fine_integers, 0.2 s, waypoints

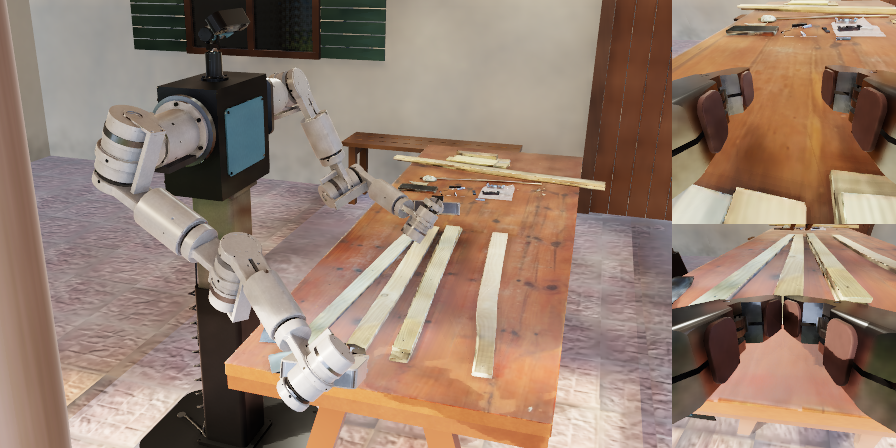R 466 -286 41, -10 94 -34, 99 10 -3, 16. L 447 772 41, -16 93 -34, 99 16 -3, 85. Camera 945 -1676 888, -32 88 -34, 94 34 0
46566,-28644,4060,-13859,-14909,-9372,1643,44728,77184,4104,-13366,-15299,-8993,8521

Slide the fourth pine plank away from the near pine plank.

46578,-28706,4001,-13829,-14924,-9418,1869,44728,77184,4104,-13433,-15345,-9022,8676
